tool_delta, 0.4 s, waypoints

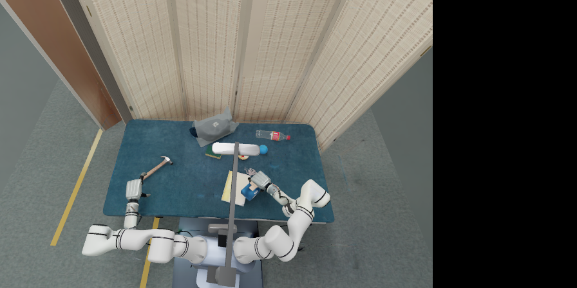R 262 1323 448, -22 95 -22, -71 -1 71, 70, tips -39 84 130, -53 144 138, -39 80 76, -54 83 61, -64 75 55. L -374 1219 417, 41 77 50, -19 -46 87, 105, tips -2 57 150, 11 154 149, 18 84 88, 28 75 77, 50 74 67. Camera 1412, 1 87 49, 100 -1 0

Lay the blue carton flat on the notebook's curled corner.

R540516517518500445480t500500500 L500500500500500500501
